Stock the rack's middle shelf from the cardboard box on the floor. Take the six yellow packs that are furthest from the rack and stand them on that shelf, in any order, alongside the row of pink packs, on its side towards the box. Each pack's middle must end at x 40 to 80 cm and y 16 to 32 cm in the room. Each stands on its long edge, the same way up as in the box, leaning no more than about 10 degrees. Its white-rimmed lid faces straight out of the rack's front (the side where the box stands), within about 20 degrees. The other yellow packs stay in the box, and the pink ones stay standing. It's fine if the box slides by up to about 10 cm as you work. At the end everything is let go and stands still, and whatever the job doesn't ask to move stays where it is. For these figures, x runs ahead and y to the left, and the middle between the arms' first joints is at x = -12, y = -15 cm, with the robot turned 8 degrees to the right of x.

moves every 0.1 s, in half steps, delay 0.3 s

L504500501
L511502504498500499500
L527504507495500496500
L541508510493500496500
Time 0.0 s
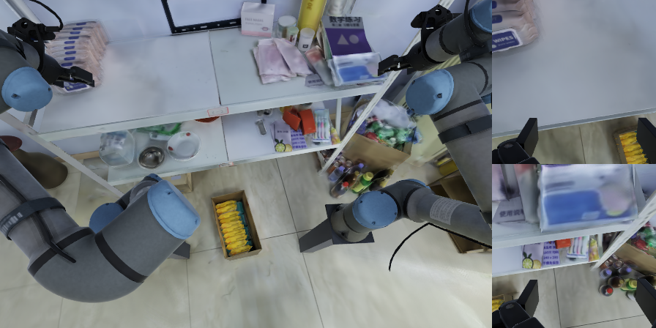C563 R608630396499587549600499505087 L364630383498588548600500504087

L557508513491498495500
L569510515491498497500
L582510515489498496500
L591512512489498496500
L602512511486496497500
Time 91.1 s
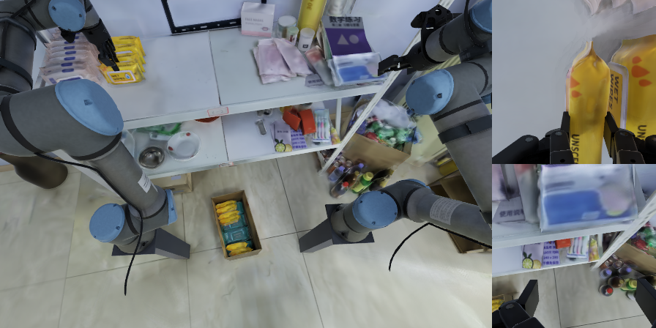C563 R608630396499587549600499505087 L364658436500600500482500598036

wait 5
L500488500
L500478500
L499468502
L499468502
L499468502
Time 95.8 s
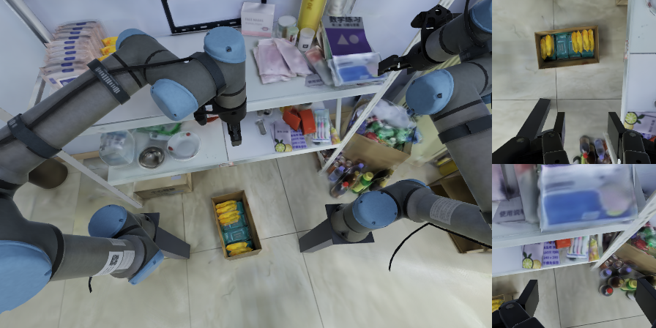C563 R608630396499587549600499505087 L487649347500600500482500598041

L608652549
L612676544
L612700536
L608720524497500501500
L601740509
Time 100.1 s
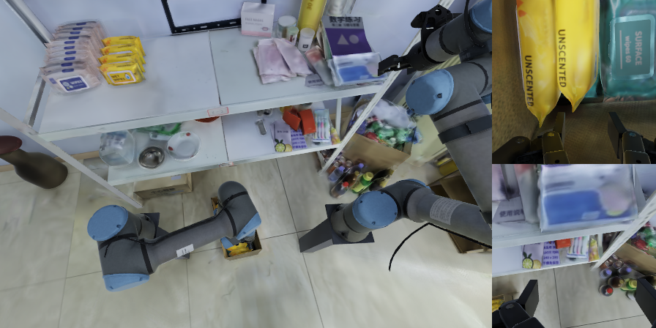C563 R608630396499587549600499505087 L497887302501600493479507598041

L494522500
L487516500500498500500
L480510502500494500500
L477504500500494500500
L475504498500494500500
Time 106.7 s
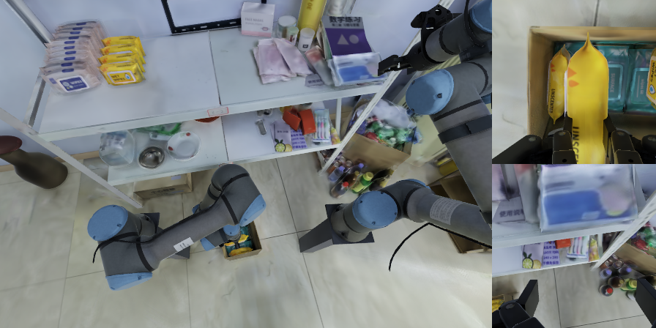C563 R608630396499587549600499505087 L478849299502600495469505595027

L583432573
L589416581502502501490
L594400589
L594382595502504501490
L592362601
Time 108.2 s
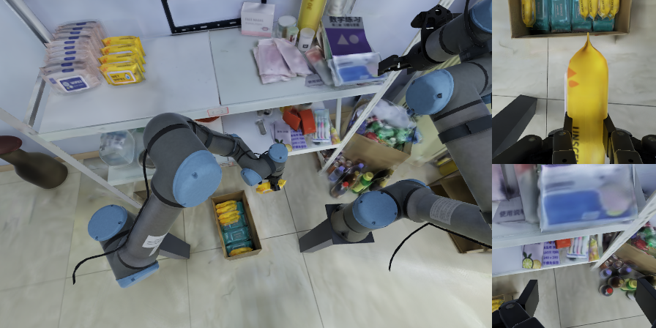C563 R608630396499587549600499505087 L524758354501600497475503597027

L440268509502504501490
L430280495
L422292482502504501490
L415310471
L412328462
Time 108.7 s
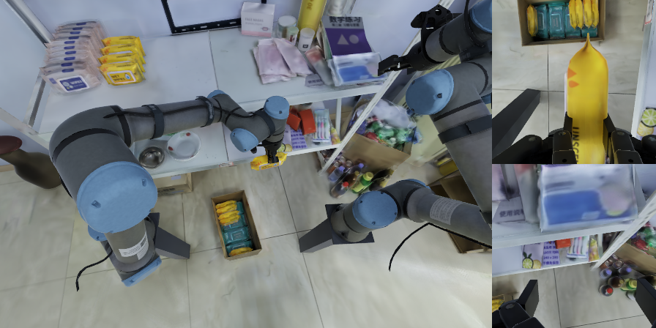C563 R608630396499587549600499505087 L515704360501600498478502598027

L411346457502502501490
L417368453
L422388455
L432408458502502501490
L445428464
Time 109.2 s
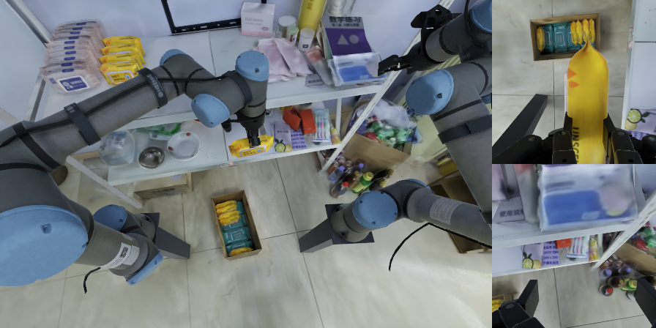C563 R608630396499587549600499505087 L495663352500600499480501598027

L458448473
L474470483
L489486494
L498496499
hold
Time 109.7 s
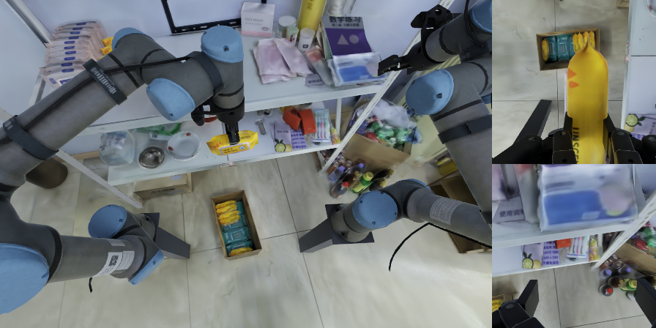C563 R608630396499587549600499505087 L481644343500600500481500598027

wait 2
L497502509
L486502535
L470504574
L451506612
L428510643
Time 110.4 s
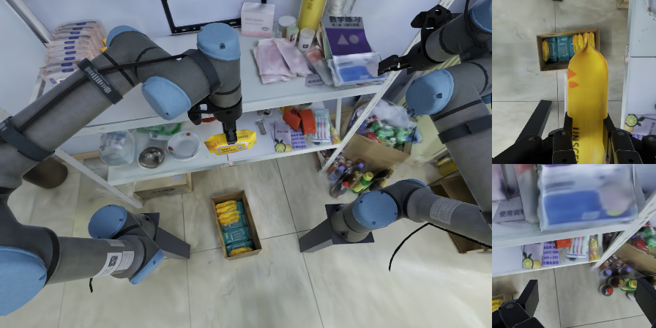C563 R608630396499587549600499505087 L481644344500600500481500598027

L402510663
L373512676
L344514679
L316516674
L293518662
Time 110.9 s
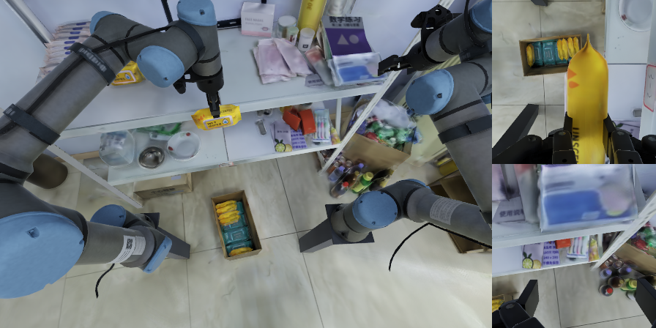C563 R608630396499587549600499505087 L465646373500600500481500598027

L275518641
L266518617
L267518590
L279516566
L299516544
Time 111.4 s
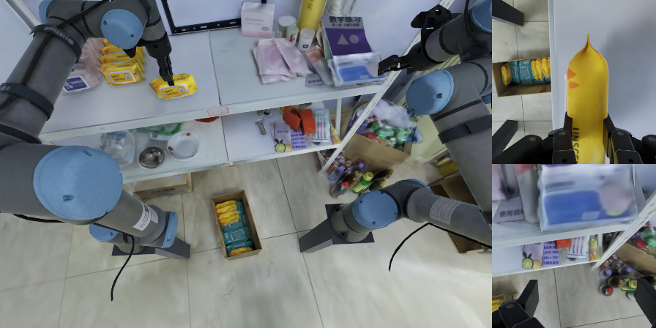C563 R608630396499587549600499505087 L414650412500600500481500598027

L331512525
L372510511
L422506505
L467504504
L493500502
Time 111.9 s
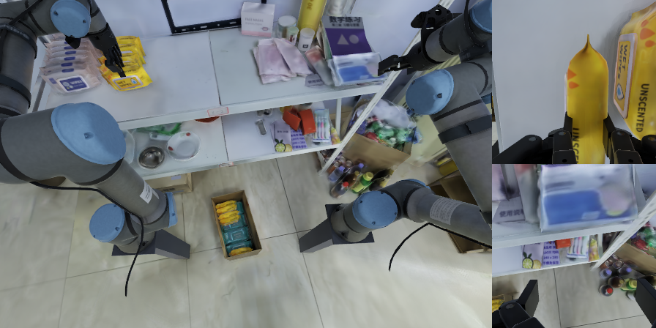C563 R608630396499587549600499505087 L373653422500600500481500598027

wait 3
L500508500
L500516500
L500522500
L500520500
L500516500
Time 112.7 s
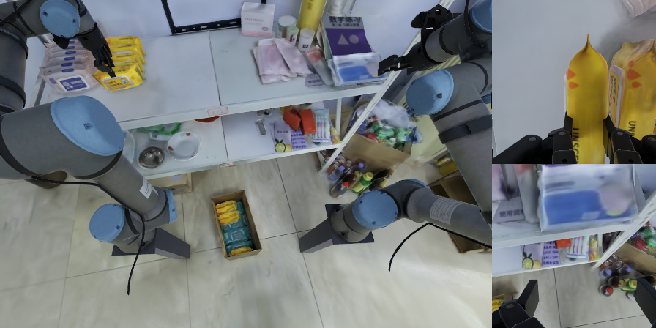C563 R608630396499587549600499505087 L366655423500600500481500598027

L500514500
L500508500500500500514
L500504500500500500514
L500502500500500500514
L501502498500500500508
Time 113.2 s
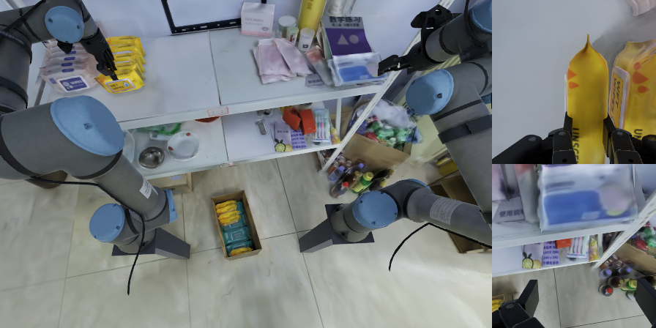C563 R608630396499587549600499505087 L366658423500600500481500598026

hold
hold
hold
hold
hold
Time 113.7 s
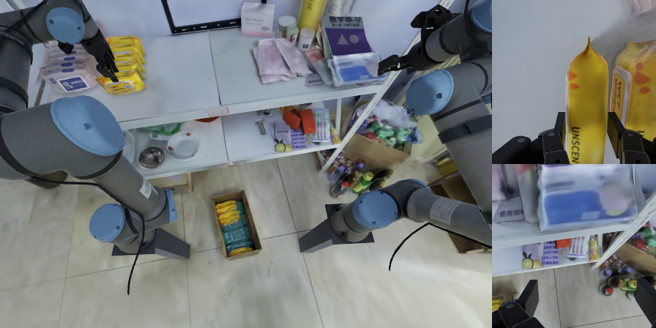C563 R608630396499587549600499505087 L367658422500600500481500598040

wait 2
L500488500
L500478500
L499468502
L499470502
L500470500
L500472500
L500480500
L499490502
hold
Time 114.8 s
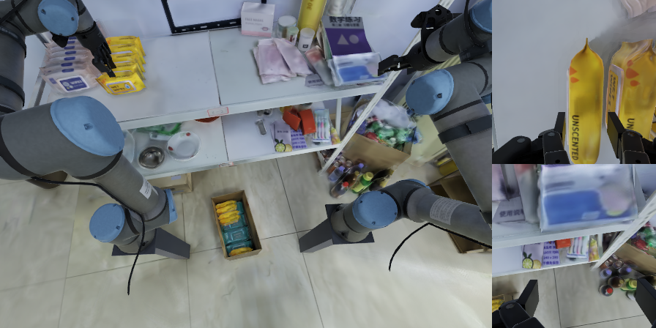C563 R608630396499587549600499505087 L367651422500600500481500598040

hold
L511500499
L545498498
L593496494
L640492484
L679492470
L709490451
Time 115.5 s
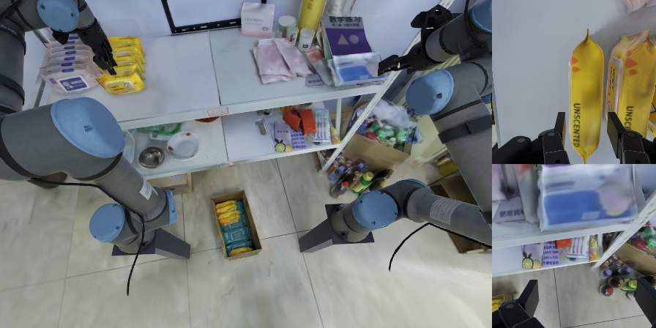C563 R608630396499587549600499505087 L371650422500600500481500598040

L727490427
L734488402
L730488375
L720488351
L701490332
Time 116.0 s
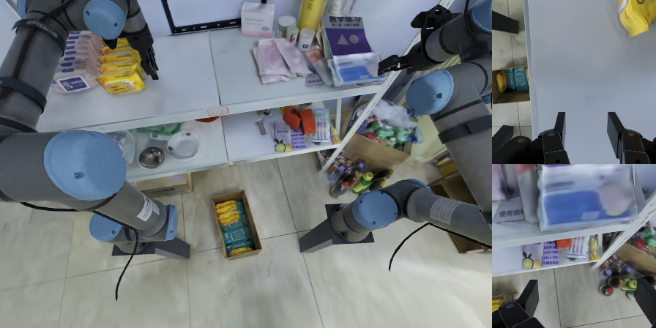C563 R608630396499587549600499505087 L416648412500600500481500598040

L677492321
L648492320
L621492325
L592494341
L567496364
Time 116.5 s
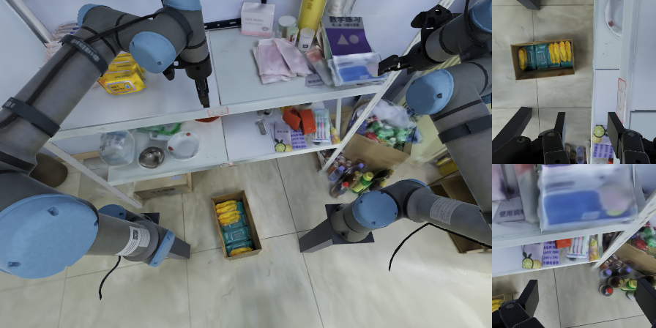C563 R608630396499587549600499505087 L462645376500600500481500598040

L544498397
L524500434
L510500472
L503500492
hold
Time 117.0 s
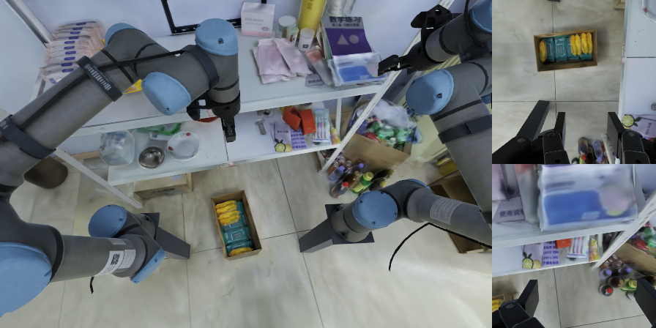C563 R608630396499587549600499505087 L480644345500600500481500598040

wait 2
L506504502
L518516510
L538536524499500497500
L560558535
L578582545496500499500
L593606550496500499500
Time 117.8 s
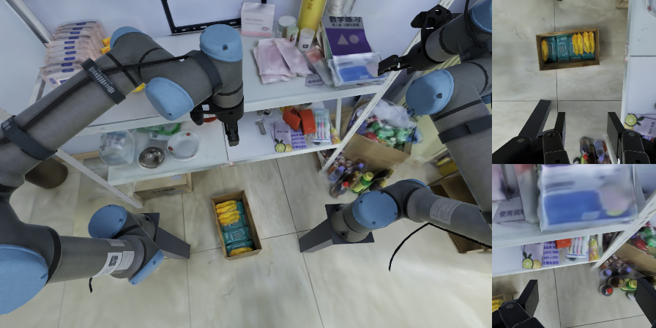C563 R608630396499587549600499505087 L483646344500600500481500598040

L605628552497500497500
L612652549497500497500
L616676544495500496500
L617700535492500497500
L612720523493500496500
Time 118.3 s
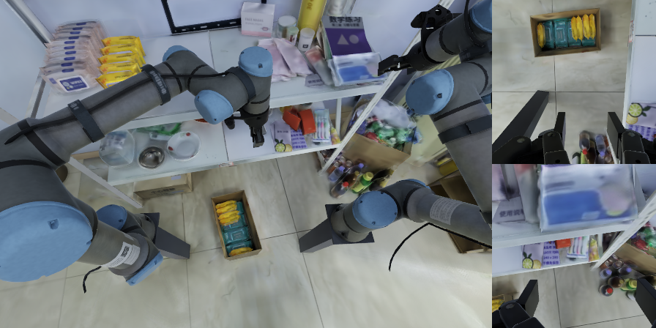C563 R608630396499587549600499505087 L503668355502600498481502598040

L605740508494502498500
L593756494495502496500
L578770476492500497500
L557776456492500497500
L536778436492500497500
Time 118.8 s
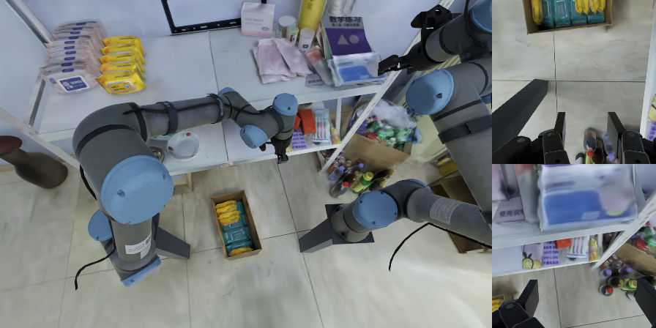C563 R608630396499587549600499505087 L529716361505600494482507598040

L514778420492500497500
L493772409492500497500
L471762397492500497500
L453744389494500498500
L436728383494500498500
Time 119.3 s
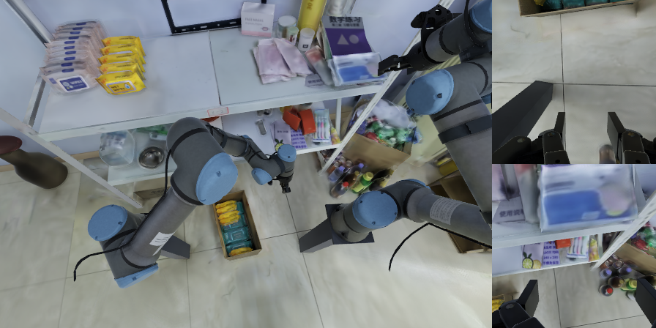C563 R608630396499587549600499505087 L540779349508599488482513597040

L422706381494502500500
L411684381492502499500
L407660388494500500500
L406638396494500498500
L411614407
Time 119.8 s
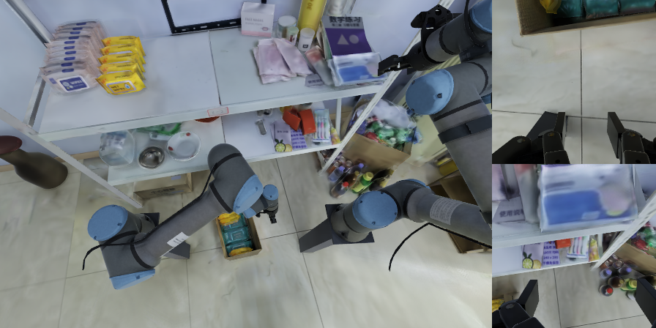C563 R608630396499587549600499505087 L525837321510598483483519597040

L418592419496500499500
L431570434
L447550452496500501500
L466530469
L484512486
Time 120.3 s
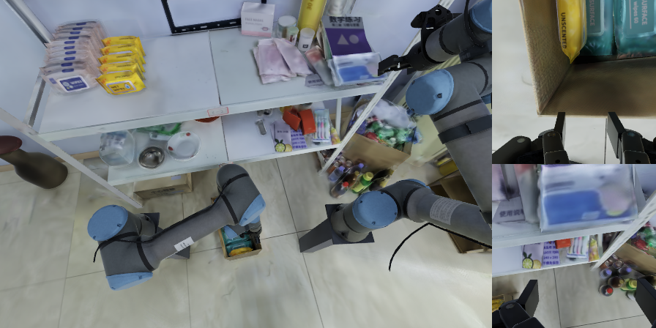C563 R608630396499587549600499505087 L508860302511597480483522596040

L495504496
hold
hold
hold
L504536495496500494500
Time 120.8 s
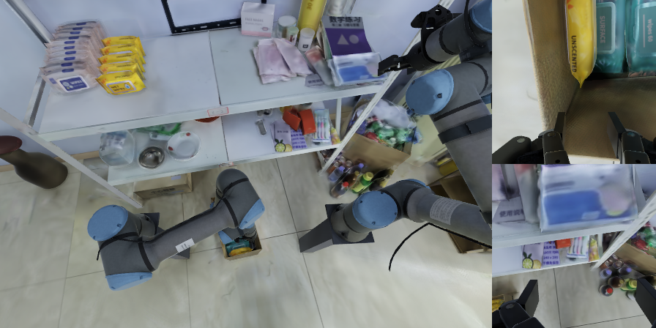C563 R608630396499587549600499505087 L502866297511597478483523596040

L509600486486502485500
L508622482483502482500
L501578485489502490500
L499522496
hold
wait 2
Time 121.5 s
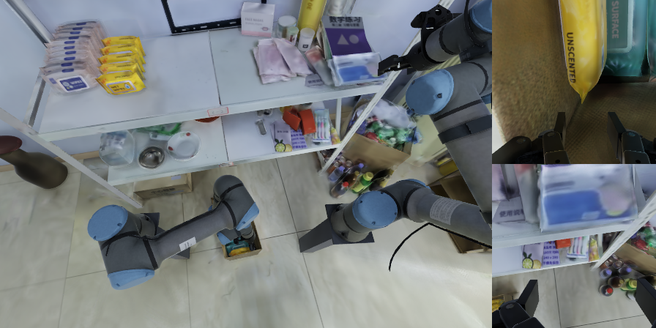C563 R608630396499587549600499505087 L503882294519594470486532594040

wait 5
L499510502500498500506
L499522502500498500506
L496530501500498500505
L494532498
L494528498
L497528497
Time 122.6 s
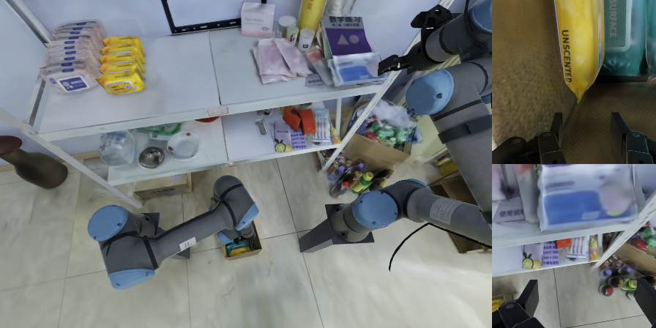C563 R608630396499587549600499505087 L504884295519594471486532594046

L495526496
L497526497
L492524497
L490522499499498502500
L483516501501494504500
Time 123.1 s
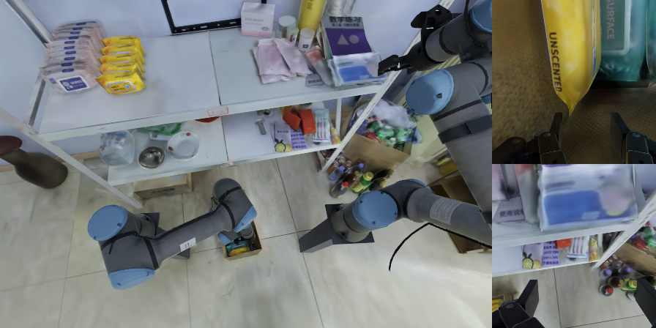C563 R608630396499587549600499505087 L504890295519594471486532594046

L478510503502492507500
L474504502502492507500
L472502501502492507500
L475502500502490507500
L475500500504488508500
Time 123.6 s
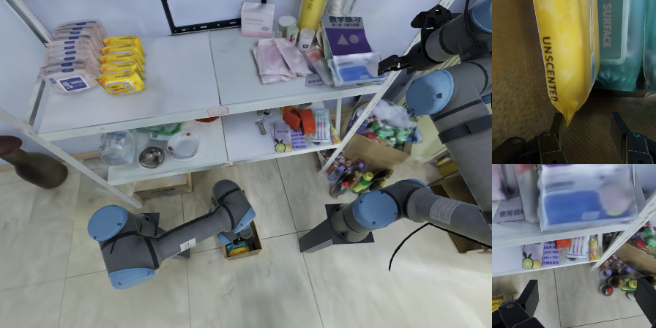C563 R608630396499587549600499505087 L501894296517595473481530593046

L473500499504488508500
L470500496503486510500
L470500496503486510500
L470498496504486508500
L469498498504488508500
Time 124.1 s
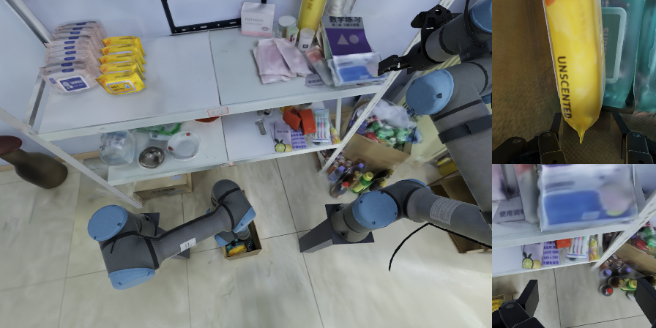C563 R608630396499587549600499505087 L496894296515596476472527592046

L469498498504488508500
L470500496506488508500
L472498495507490504500
L482500496503494503500
L479500495501496503500
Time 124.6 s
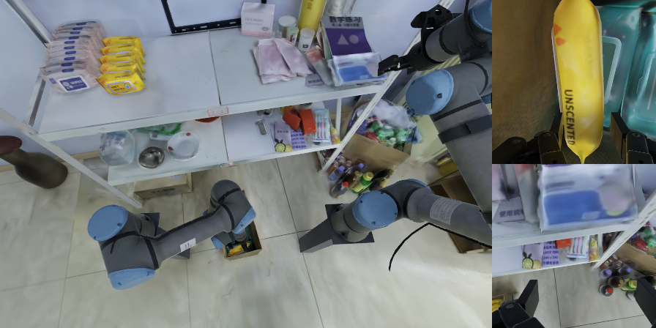C563 R608630396499587549600499505087 L489893296511597480461522589046

L477502494503496503500
L476500496503494503500
L479502495503494503500
L479500495503494503500
L480500495503496503500
